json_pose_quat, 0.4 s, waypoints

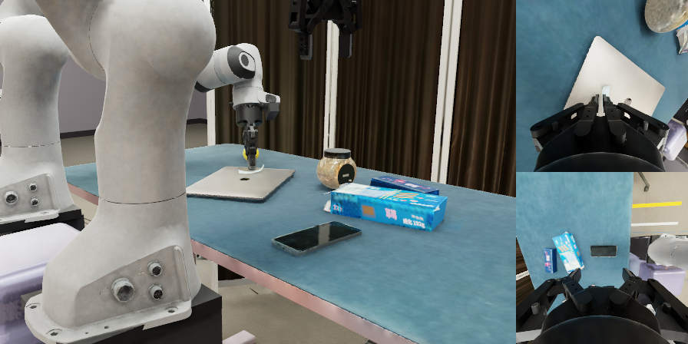R 337 -251 324, 4 2 -100, -100 0 -4, 85. L 556 223 38, -20 -33 -92, -48 -78 39, 9. Camera -277 -827 320, 62 76 -23, 77 -63 0
{"right": {"position": [0.337, -0.251, 0.324], "rotation": [0.020, -0.707, 0.707, -0.006], "gripper": 0.085}, "left": {"position": [0.556, 0.223, 0.038], "rotation": [0.192, 0.943, -0.268, -0.053], "gripper": 0.009}}

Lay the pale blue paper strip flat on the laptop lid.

{"left": {"position": [0.564, 0.239, 0.075], "rotation": [0.082, 0.959, -0.271, -0.025], "gripper": 0.047}}
